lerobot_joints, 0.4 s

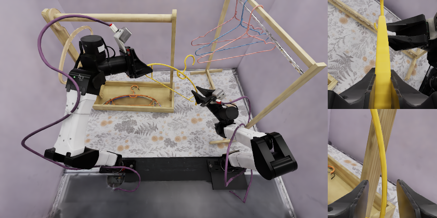R joints 17 74 21 78 -25 -2, 327 -129 285, 65 65 39, 62 -76 22, 29. L joints -16 81 110 -43 45 -13, 288 90 469, 46 -87 -18, -78 -49 39, 12. Camera -128 24 850, 52 2 -86, 0 -100 -2
{"right_j1.pos": 16.8, "right_j2.pos": 73.9, "right_j3.pos": 21.4, "right_j4.pos": 78.2, "right_j5.pos": -25.2, "right_j6.pos": -1.7, "right_grip.pos": 31, "left_j1.pos": -16.5, "left_j2.pos": 80.9, "left_j3.pos": 109.8, "left_j4.pos": -43.5, "left_j5.pos": 45.2, "left_j6.pos": -13.3, "left_grip.pos": 13}

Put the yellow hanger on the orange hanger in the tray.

{"right_j1.pos": 16.6, "right_j2.pos": 73.6, "right_j3.pos": 21.6, "right_j4.pos": 78.9, "right_j5.pos": -25.5, "right_j6.pos": -2.0, "right_grip.pos": 15, "left_j1.pos": -16.5, "left_j2.pos": 80.9, "left_j3.pos": 109.8, "left_j4.pos": -43.4, "left_j5.pos": 45.2, "left_j6.pos": -13.3, "left_grip.pos": 0}
